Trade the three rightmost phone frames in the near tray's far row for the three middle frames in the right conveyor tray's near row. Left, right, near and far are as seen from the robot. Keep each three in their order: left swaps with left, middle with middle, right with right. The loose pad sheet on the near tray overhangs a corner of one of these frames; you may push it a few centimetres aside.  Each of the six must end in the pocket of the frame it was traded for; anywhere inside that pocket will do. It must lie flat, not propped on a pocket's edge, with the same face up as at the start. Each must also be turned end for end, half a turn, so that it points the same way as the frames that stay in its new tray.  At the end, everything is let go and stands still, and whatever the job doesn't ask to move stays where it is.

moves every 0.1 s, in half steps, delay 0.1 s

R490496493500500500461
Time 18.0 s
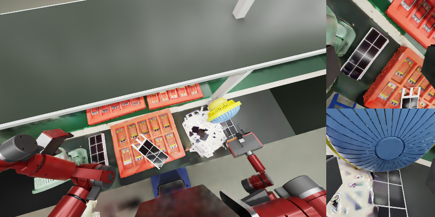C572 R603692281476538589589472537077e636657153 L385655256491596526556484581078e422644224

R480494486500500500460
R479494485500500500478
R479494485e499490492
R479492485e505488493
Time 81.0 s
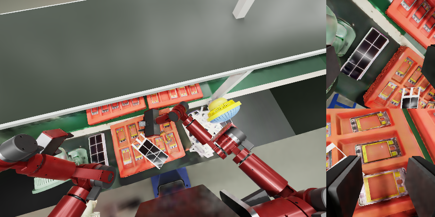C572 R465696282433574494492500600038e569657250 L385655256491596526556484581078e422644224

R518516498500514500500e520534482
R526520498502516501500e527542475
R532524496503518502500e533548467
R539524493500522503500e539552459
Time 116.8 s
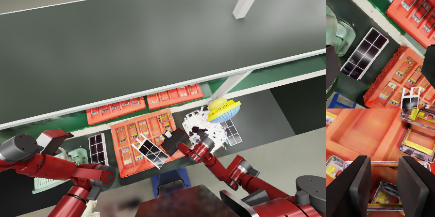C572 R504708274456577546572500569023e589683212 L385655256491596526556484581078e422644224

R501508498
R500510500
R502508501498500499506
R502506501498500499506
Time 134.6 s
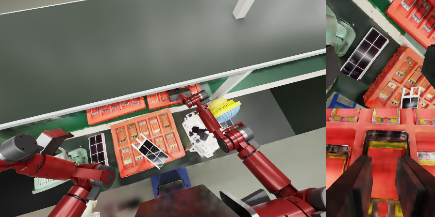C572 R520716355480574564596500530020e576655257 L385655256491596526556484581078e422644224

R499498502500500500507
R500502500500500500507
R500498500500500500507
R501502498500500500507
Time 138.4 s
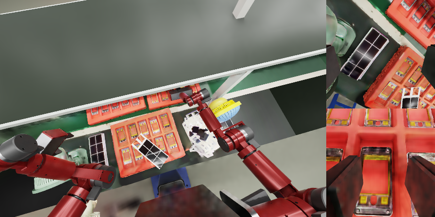C572 R526714357485576564597500523038e577655258 L385655256491596526556484581078e422644224

R560498515496516499500e514504505
R512502504
hold
hold
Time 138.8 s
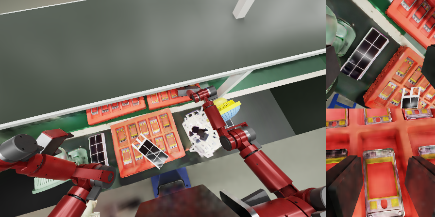C572 R537714360492578562599500512038e580655259 L385655256491596526556484581078e422644224

hold
R498512499500500500475
R500522497502500501475
R501524496500502500491
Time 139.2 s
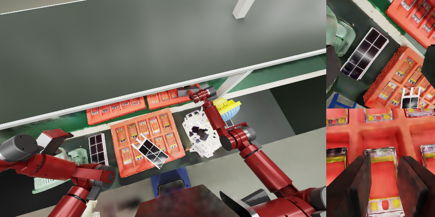C572 R537715360492578562599500512019e580655259 L385655256491596526556484581078e422644224

R502520497
R500516500
R500520500
R503518500
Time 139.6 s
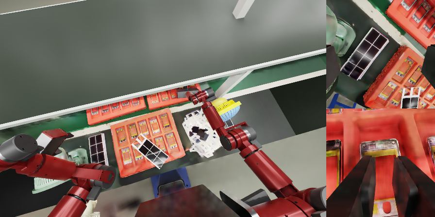C572 R537720360493578562599500511015e580655260 L385655256491596526556484581078e422644224

R503512500
R500510500
R500508500
R502506501
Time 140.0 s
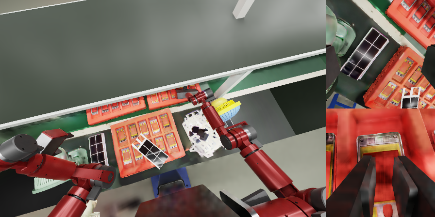C572 R537723359493578562599500511015e580655260 L385655256491596526556484581078e422644224

R502504501
R500502500500500500514
R500502500500500500514
R500488500500500500507
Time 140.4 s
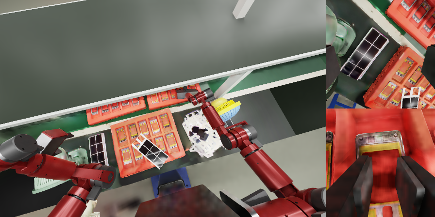C572 R537723360493578562599500512020e580655261 L385655256491596526556484581078e422644224

R500476500500500500507
R500484500502500501507
R500484500502500501507
R500476497500500500507
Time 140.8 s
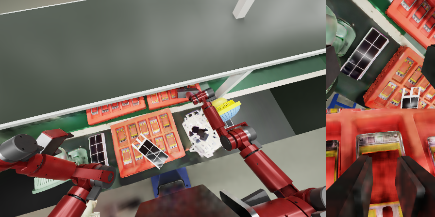C572 R538720360493577563599500511020e580656259 L385655256491596526556484581078e422644224

R498484499500500500507
R500496500500500500507
R500500500500500500507
R500500500500500500507
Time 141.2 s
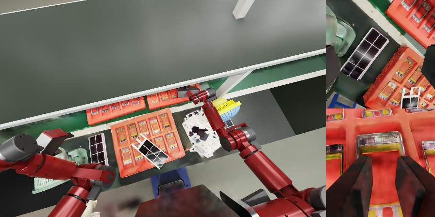C572 R538717360493577563599500511020e580656259 L385655256491596526556484581078e422644224

R500500500500500500507
R497496498500500500507e498500499
R492488490500496500507e497506491
R485474482500494500507e494514481
R483464471498492499507e491518474
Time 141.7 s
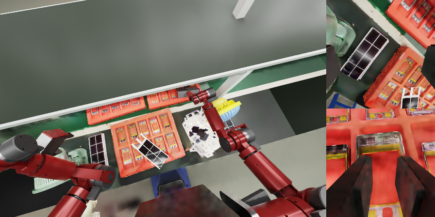C572 R536715358492577563599500513020e579658257 L385655256491596526556484581078e422644224

R482454463501488498507e490524466
R485452455500488500507e488526458
R489452449499488502507e488524458
R494450449500488503507e489524456
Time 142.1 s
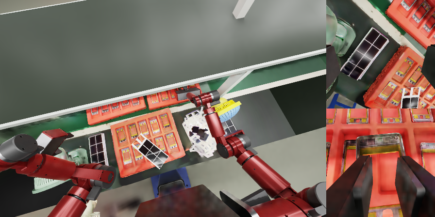C572 R533704350487578561598499522020e577662250 L385655256491596526556484581078e422644224

R500454451500490503507e490520459
R503462453499492502507e492516465
R504472463500494500507e494512474
R503484478502496501507e497508483
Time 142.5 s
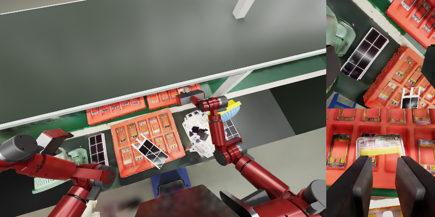C572 R534695340482578560596500529020e575666242 L385655256491596526556484581078e422644224

R501494491500498500507e499504492
R500500497500500500507
R497500500500500500507
R500502500500500500507
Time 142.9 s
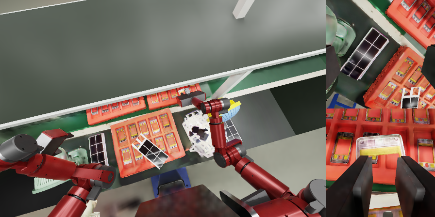C572 R534694338481578560595500530020e575667240 L385655256491596526556484581078e422644224

R500498500500500500507
R500500500500500500507
R498502496500498500507e504504498
R499512477496490499507e509512491
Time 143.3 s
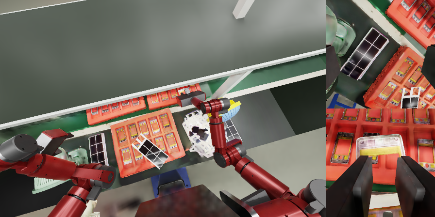C572 R534693337481578560595500531020e575667240 L385655256491596526556484581078e422644224

R496522456494478498507e518522481
R491530435494468498507e528532473
R489534414492460497507e535536464
R487534393492452497507e540538457
